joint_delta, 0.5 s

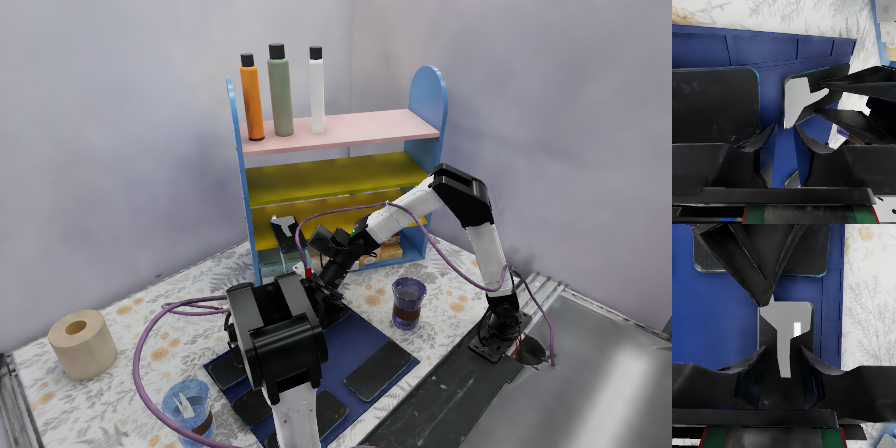R joints 32 115 72 -14 -39 -44, 333 9 30, 2 75 -66, 100 -3 0, 39. L joints -20 102 50 -3 29 -36, 316 83 25, 30 -63 -72, 0 -75 66, 21. Camera -201 457 750, 60 -59 -54, -70 -71 0

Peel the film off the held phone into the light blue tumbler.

R501521491478520498501 L499508499518498496499
